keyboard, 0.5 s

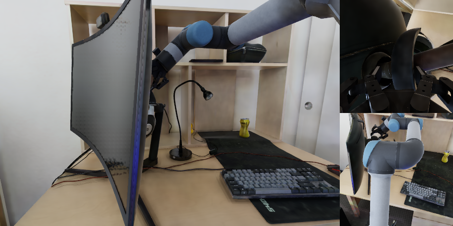R -109 3 664, -70 69 -15, 59 69 43, 58. Camera 375, 0 18 98, 100 1 0

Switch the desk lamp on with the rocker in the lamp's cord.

> d3 f4 w1 i3 q2 l7
